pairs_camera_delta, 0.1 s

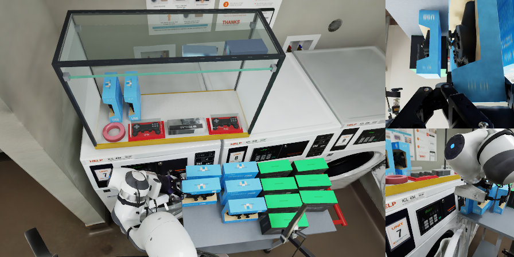R -21 262 1060, 83 24 50, -11 -81 57, 56. Camera 1028, 7 -58 -81

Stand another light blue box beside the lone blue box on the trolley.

position x=+6 y=+2 z=+15 rotation rx=-0.2 ry=-1.4 rz=+1.0 grip=-40
